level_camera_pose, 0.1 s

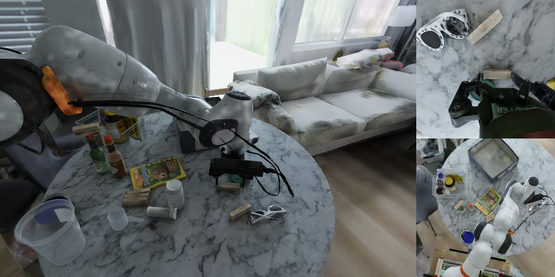R 80 553 502, 0 100 0, -99 0 11, 87. Camera 567, 0 57 82, 100 0 0
R520638376500600500401500511087

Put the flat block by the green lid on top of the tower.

R520639375500600500401500511047
